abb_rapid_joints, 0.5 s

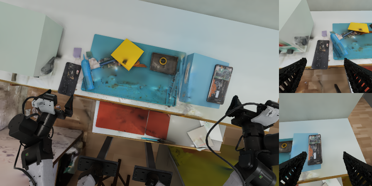R joints -28 116 119 -48 -14 -16, 503 -370 221, 72 -11 -69, -12 -99 2, 93. L joints 37 90 61 -19 29 28, 377 334 114, 76 -4 -65, -4 -100 0, 94. Camera 532 35 806, -12 -3 -99, 20 -98 1
T_ROB_R: MoveAbsJ [-28.3,116.4,119.3,-48.0,-14.2,-16.1], vmax, fine, tool0;
T_ROB_R: g_MoveTo 93.2;
T_ROB_L: MoveAbsJ [37.4,89.7,61.0,-18.8,29.0,28.0], vmax, fine, tool0;
T_ROB_L: g_MoveTo 94.0;

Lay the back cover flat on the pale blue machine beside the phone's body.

T_ROB_R: MoveAbsJ [-40.6,110.0,108.0,-48.2,-11.2,-13.4], vmax, fine, tool0;
T_ROB_R: g_MoveTo 94.0;
T_ROB_L: MoveAbsJ [37.4,105.9,55.8,13.1,35.6,27.7], vmax, fine, tool0;
